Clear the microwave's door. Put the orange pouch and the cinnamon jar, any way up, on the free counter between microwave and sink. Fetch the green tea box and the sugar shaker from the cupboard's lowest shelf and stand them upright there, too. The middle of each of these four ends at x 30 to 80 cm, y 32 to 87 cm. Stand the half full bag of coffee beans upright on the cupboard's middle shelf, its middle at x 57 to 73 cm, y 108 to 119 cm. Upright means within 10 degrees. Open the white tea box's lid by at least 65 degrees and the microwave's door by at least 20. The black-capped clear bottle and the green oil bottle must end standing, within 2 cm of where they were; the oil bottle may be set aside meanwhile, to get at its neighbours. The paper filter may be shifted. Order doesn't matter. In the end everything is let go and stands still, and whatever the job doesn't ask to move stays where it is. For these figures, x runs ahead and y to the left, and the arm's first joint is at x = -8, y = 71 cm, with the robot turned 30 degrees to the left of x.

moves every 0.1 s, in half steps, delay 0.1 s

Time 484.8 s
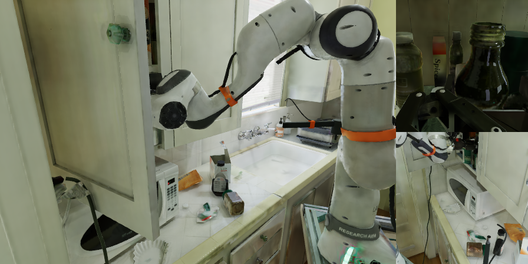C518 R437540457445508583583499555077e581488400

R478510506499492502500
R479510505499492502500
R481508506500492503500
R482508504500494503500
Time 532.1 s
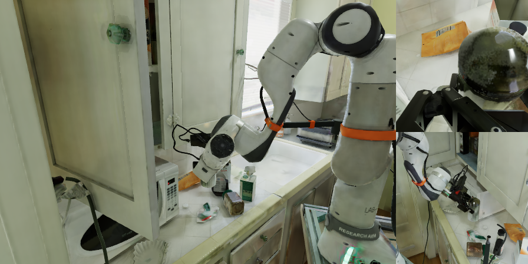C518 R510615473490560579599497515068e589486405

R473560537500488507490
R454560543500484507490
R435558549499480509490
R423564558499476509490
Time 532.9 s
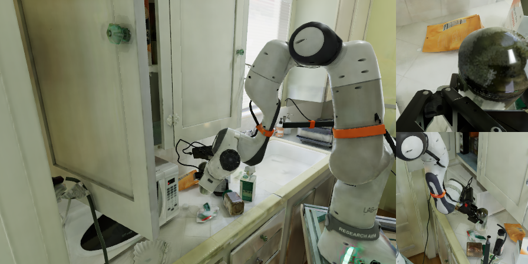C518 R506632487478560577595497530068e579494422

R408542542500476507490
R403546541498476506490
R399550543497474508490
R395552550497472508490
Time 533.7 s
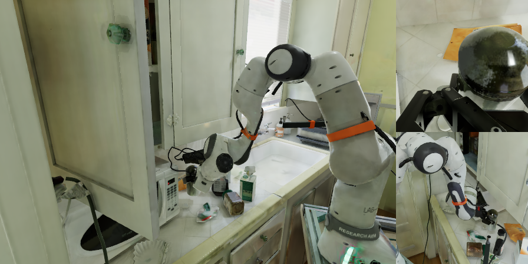C518 R491643500463560571587496549068e571507435

R443544521495492506490
R448540517497494508490
R453536513497494508490
R457534511497494508490
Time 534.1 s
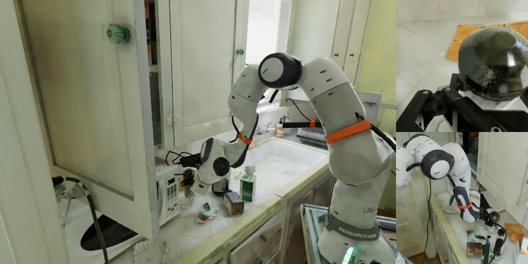C518 R488649503462560570586496550068e568512439

R460532511497496508490
R461528509497496508490
R463528507497498508490
R464526506497498508490
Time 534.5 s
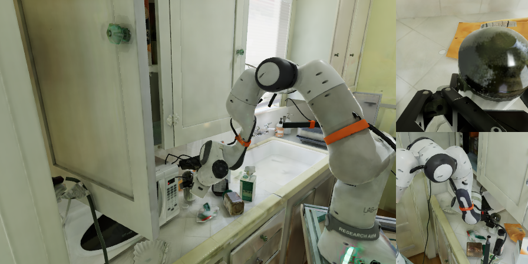C518 R487652504462561570586496550068e567515441

R465522504499496509490
R466520503499496509490
R467518501499498509490
R469514502499498509515
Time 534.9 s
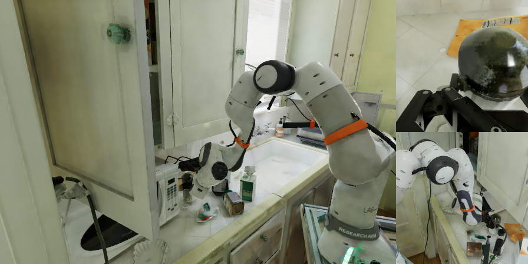C518 R487654504462561569586496551068e566517442

R468510499499498509515
R468508499499498509515
R471510499499498509510
R476514492497498508500
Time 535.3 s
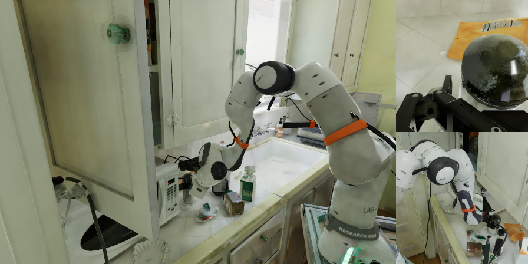C518 R486654506461560570586496551083e566517442

R478518489497498508500
R481518489496498505500
R484518491
R489514495
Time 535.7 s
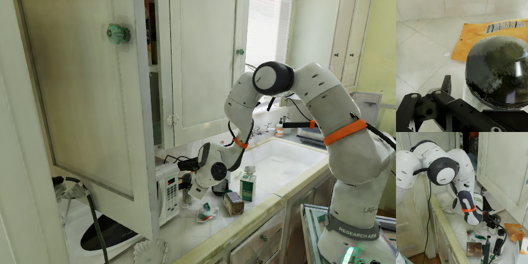C518 R484655505459560569586499552083e566518443

R494510498
R497504500
hold
hold
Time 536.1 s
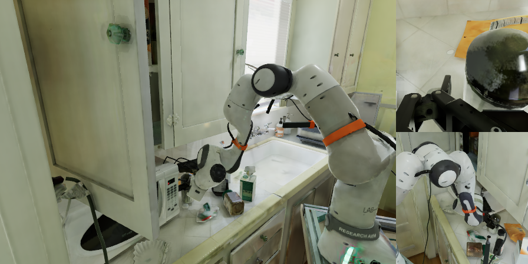C518 R483656505459560569586500552083e566519443

R500496500
R500496500
R502496501
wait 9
R516486475
R531476451
R533476447
R544466433
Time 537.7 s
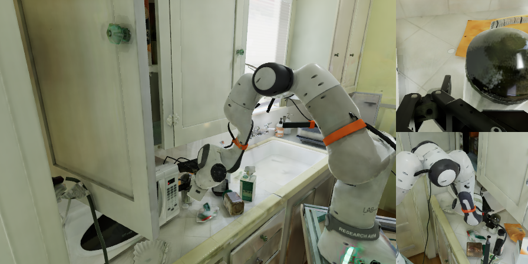C518 R484655501458561568585499553083e566517442

R551460426
R547464435
R568444441508506506500
R587426445514508508500
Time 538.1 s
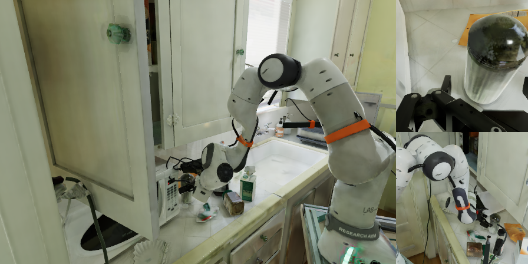C518 R489651493458560568585499553083e570510437

R607404444521510512500
R615386443527510514500
R589368429527504517494
R558358416527500517494
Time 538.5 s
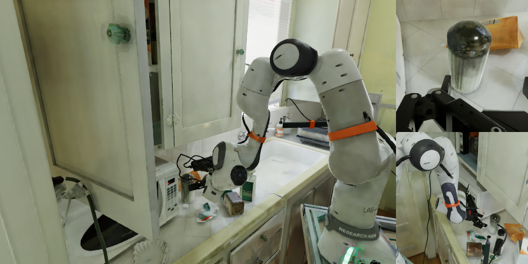C518 R502639487458551575587497550082e575500428

R506362403523494516500
R468370398518492513500
R442380399513492512500
R430390402513492509500
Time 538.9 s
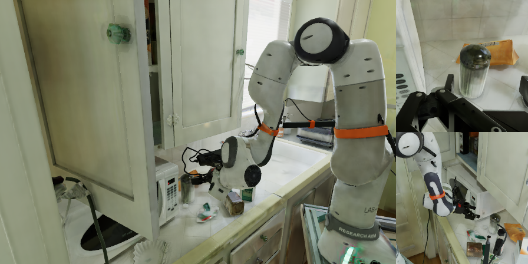C518 R498621472451542576584499555077e582490413

R427396407511492508500
R425402409511490505500
R419402414510490507500
R413400419510490507500
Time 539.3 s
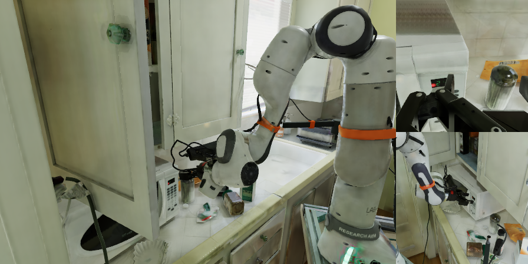C518 R486607458444535575580499561077e586486403

R407398427509492509500
R404398435507494507500
R400394447507494507500
R397394455507496507500
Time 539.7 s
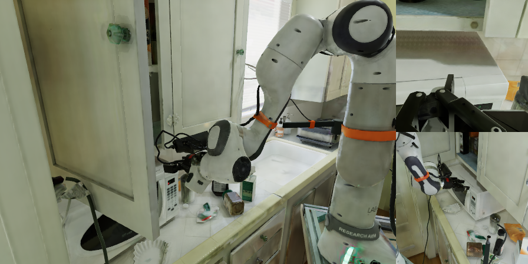C518 R471591448437527573576499565077e589485398

R395392468507496507500
R393392477507498507500
R393392491504498508500
R390396502504500508500
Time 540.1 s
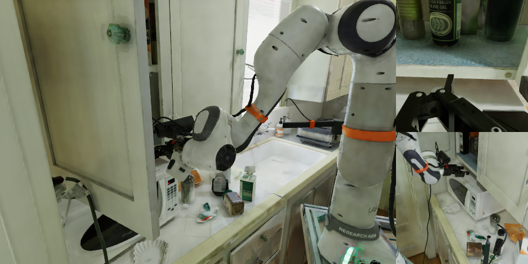C518 R458575444434519572574498568077e589485397

R389400516504502508500
R387406527503502507500
R387412537503504507500
R386414545503504507500
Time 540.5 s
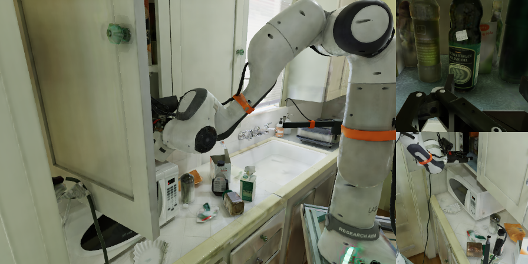C518 R441553446432510572573498569077e586486399

R415448539500506503500
R444482529
R469510519494504498500
R482520511494504498500
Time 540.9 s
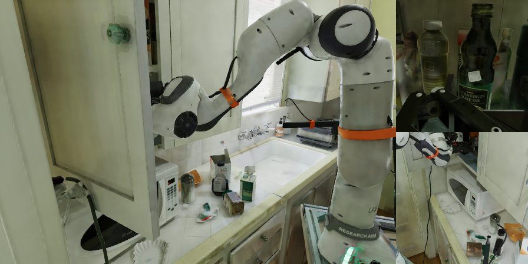C518 R432545450432506573573499568077e581488402

R489518509494504498500
R490514507494504498500
R493512507494504498500
R495508504
